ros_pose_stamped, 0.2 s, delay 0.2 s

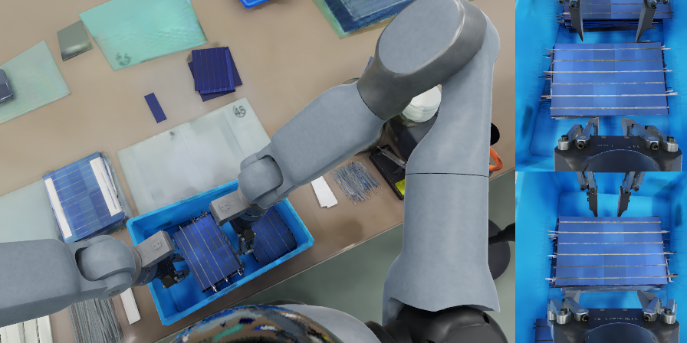R 311 -40 36, -4 31 -95, 99 12 0, 81. L 295 84 27, 4 -31 -95, -99 -12 0, 32. Camera 91 -20 944, 36 -16 -92, -39 -92 0
right_pose: {position: {x: 0.3106, y: -0.0404, z: 0.0355}, orientation: {x: -0.654, y: -0.740, z: -0.105, w: 0.118}}
right_gripper: {position: 0.0812}
left_pose: {position: {x: 0.2951, y: 0.0841, z: 0.0266}, orientation: {x: 0.739, y: -0.655, z: 0.116, w: 0.104}}
left_gripper: {position: 0.0323}

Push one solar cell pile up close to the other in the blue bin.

right_pose: {position: {x: 0.3086, y: -0.0403, z: 0.1113}, orientation: {x: -0.654, y: -0.740, z: -0.103, w: 0.118}}
right_gripper: {position: 0.0800}
left_pose: {position: {x: 0.2955, y: 0.0827, z: 0.0228}, orientation: {x: 0.739, y: -0.655, z: 0.117, w: 0.104}}
left_gripper: {position: 0.0800}
